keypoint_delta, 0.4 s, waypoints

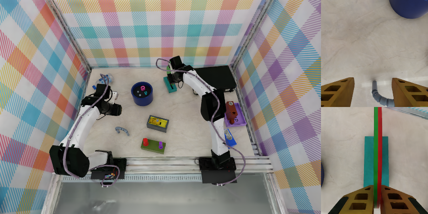R 72 833 695, -17 83 53, 95 0 31, 5. L -276 799 440, 5 93 37, 99 0 -11, 45. Camera 967, -1 87 50, 100 1 0

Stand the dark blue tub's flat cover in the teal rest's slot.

R503502498502501501493501498 L500500500504500500496500501
